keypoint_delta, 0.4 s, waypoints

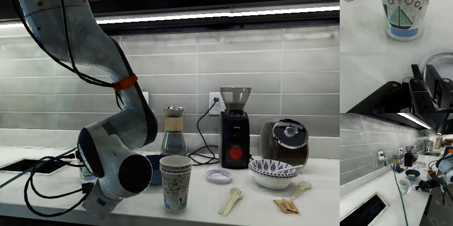R -221 297 653, -46 42 78, 86 0 51, 10. Camera 319, 0 10 100, 100 1 0

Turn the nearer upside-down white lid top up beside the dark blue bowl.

R499465499509500505491501494
